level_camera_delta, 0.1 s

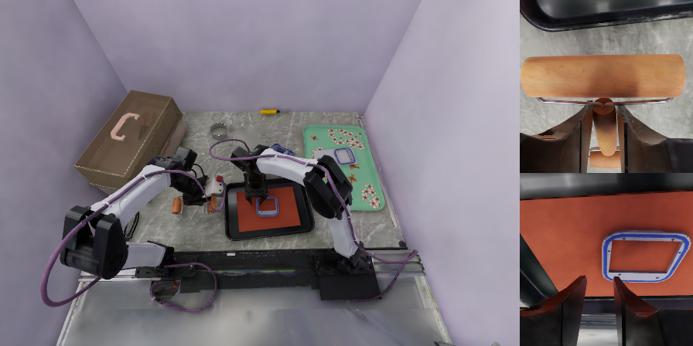R 3 817 350, -1 100 0, 100 1 6, 31. L -194 769 332, 45 89 1, 5 -2 -100, 23. Camera 862, 2 86 50, 100 -2 0

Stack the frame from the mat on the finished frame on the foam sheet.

R506521500499500498499 L500500500500500500477
